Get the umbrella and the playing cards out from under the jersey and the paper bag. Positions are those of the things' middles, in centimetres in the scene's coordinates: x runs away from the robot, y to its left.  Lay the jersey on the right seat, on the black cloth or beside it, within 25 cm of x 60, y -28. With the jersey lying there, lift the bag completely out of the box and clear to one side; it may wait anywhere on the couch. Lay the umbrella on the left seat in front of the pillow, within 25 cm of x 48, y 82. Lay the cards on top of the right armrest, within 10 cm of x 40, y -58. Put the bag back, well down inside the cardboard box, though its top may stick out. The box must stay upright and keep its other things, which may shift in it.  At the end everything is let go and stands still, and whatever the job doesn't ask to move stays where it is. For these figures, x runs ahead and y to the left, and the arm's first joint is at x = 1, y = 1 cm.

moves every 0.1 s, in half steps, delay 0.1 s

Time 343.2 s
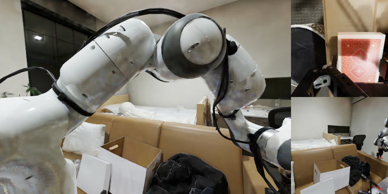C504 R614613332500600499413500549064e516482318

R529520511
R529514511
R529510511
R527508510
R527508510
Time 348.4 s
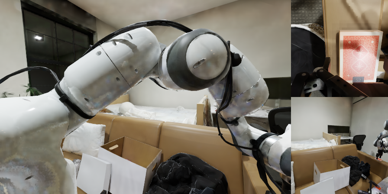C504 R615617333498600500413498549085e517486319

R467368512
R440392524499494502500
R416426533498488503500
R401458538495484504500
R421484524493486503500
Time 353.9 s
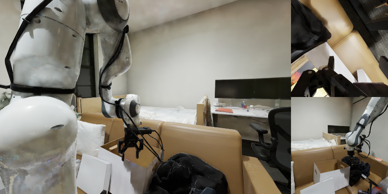C504 R474597399496598480412487455074e460442339

R435498575498486499500
R446502568500490500500
R443504570500488500496
R440504574499488502500
R432504580497486501500
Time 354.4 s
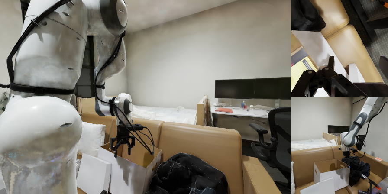C504 R463596406498598478416486447071e458443342

R444504571499490502500
R440506574499490502500
R437508576499488502500
R428508582499486502500
R440508574499490502500
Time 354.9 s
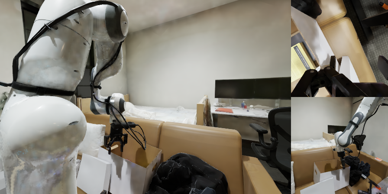C504 R451595414499597476422485439069e457446347

R438508574499490502500
R437508576497488501500
R428508582497486501500
R439508573500490500500
R435510575500490500500
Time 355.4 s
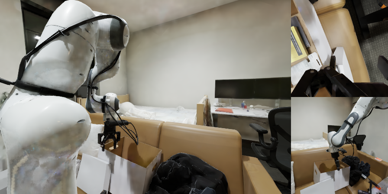C504 R439595422501597475429483432069e456450354

R435510575499490502500
R426510581499488502500
R439510573499490502500
R436512573497490501500
R432514576497488501500
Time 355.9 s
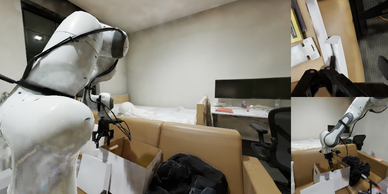C504 R427595430502597474435481426069e455454360

R424514582497488501500
R437514572500490500500
R434516572500490500495
R431516575499490502495
R423514579497488501495
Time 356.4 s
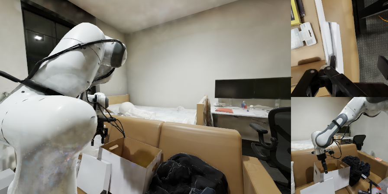C504 R415594438503596473443480420067e452461367

R437516572497490501500
R436522573497490501500
R434528577499488502500
R427532584499484502500
R443530570499488502500
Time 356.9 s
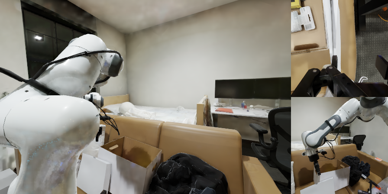C504 R402594447505596472450478416064e447468374

R466554559500492500500
R491570549
R508580545
R513578541
R508570540
